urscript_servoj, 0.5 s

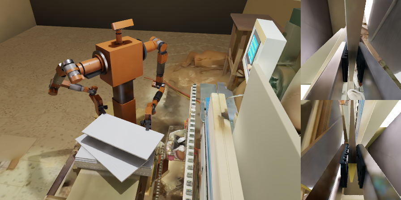R joints 45 -84 -147 -86 -133 83 30, 28 -201 173, 98 -19 0, 0 0 100, 9. L joints -81 -86 152 -91 115 19 -20, 374 -78 172, 71 -71 0, -1 0 -100, 9. Camera 1233 -819 1195, -62 55 -56, 67 75 0
servoj([0.7880, -1.4610, -2.5594, -1.5089, -2.3159, 1.4485, 0.5257]) # right
rq_move(228) # right
servoj([-1.4210, -1.5037, 2.6552, -1.5834, 2.0099, 0.3247, -0.3562]) # left
rq_move(229) # left

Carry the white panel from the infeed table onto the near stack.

servoj([0.8522, -1.6166, -2.5336, -1.2999, -2.2698, 1.6038, 0.5729]) # right
rq_move(255) # right
servoj([-1.6625, -1.5126, 2.8187, -1.3357, 2.2172, 0.3732, -0.7866]) # left
rq_move(255) # left
